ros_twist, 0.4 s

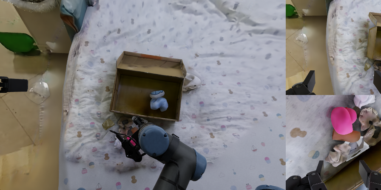R 400 6 90, 39 6 -92, 64 70 32, 57. L 377 349 460, 50 -1 -86, 0 -100 1, 88. Camera 118 9 921, 47 2 -88, 5 -100 0

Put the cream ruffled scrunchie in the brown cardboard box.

right_twist: {linear: {x: 0.019, y: 0.013, z: -0.046}, angular: {x: -0.36, y: 0.03, z: 0.25}}
right_gripper: {position: 0.058}
left_twist: {linear: {x: 0.000, y: 0.000, z: 0.000}, angular: {x: 0.00, y: 0.00, z: 0.00}}
left_gripper: {position: 0.088}
